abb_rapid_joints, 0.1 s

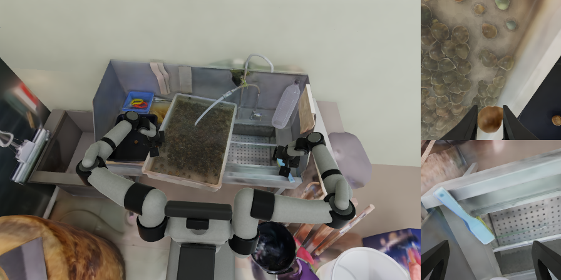R joints -55 89 -50 -105 -31 -65 -57, 329 -373 277, 0 -1 -100, 32 95 0, 70. L joints -65 60 -63 -88 -27 -58 -67, 411 248 228, -6 -1 -100, -20 98 0, 21. Camera -152 -21 1277, 51 0 -86, 4 -100 3
T_ROB_R: MoveAbsJ [-54.9,89.4,-50.2,-104.5,-31.2,-64.8,-56.7], vmax, fine, tool0;
T_ROB_R: g_MoveTo 69.8;
T_ROB_L: MoveAbsJ [-64.6,60.4,-62.8,-88.2,-26.6,-58.4,-66.9], vmax, fine, tool0;
T_ROB_L: g_MoveTo 20.9;

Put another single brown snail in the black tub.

T_ROB_R: g_MoveTo 69.9;
T_ROB_L: MoveAbsJ [-59.5,60.5,-53.9,-80.6,-39.5,-65.4,-58.1], vmax, fine, tool0;
T_ROB_L: g_MoveTo 0.0;
